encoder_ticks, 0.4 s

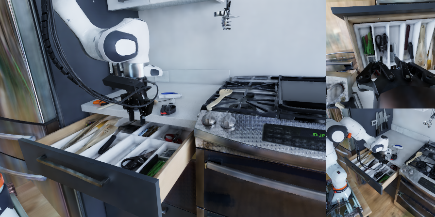R joints 14 0 -10 -140 8 139 -13, 469 49 35, -4 8 -100, -16 98 9, 50. Camera 39 -502 318, 68 65 -33, 68 -73 -6
2209,2044,1934,453,2140,3630,1905,50

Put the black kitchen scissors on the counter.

2207,2121,1934,450,2167,3725,1873,50
